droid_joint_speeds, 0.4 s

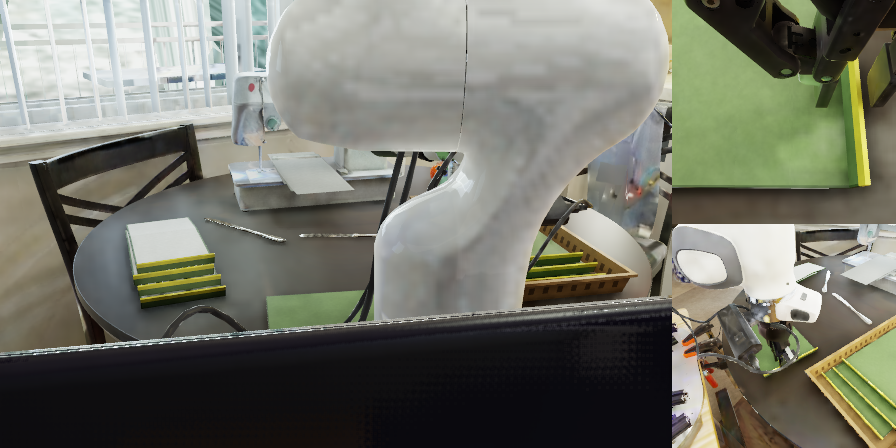R joints -15 15 -6 -158 20 173 -39, 335 -160 33, 0 0 -100, 0 -100 0, 27. Camera -407 143 433, 93 -14 -34, -15 -99 0

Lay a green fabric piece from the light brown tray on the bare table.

[-0.05, 0.03, 0.01, 0.03, 0.01, 0.00, -0.04, 0.69]
